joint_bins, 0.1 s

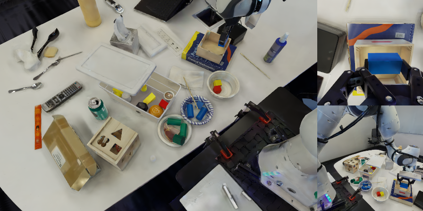R joints -32 40 1 -111 -3 151 -52, 525 -314 145, -1 0 -100, -38 93 0, 60. Camera 151 400 896, 35 -28 -89, -63 -78 0

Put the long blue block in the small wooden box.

128 133 128 130 128 131 128 57
